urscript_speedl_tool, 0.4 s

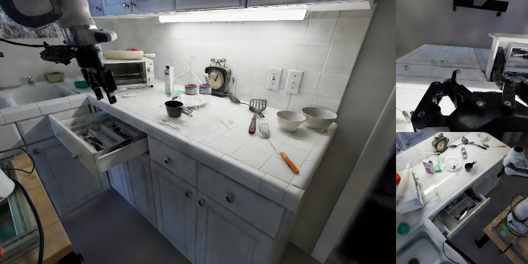R -300 208 616, 13 99 9, -79 5 61, 73. Camera 605, 1 46 89, 100 -1 0

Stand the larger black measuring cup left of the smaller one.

speedl(in_tool([-0.255, 0.090, 0.046, 0.13, 0.00, 0.05]), a=5)
rq_move(91)
